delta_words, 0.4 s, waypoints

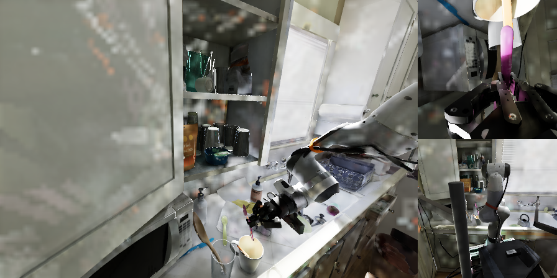R 175 436 437, -90 34 -27, 25 -11 -96, 14. Camera 827, 1 27 96, 100 -4 0

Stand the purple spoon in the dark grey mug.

R right 2 down 28 near 5 tipaway 0 close 14
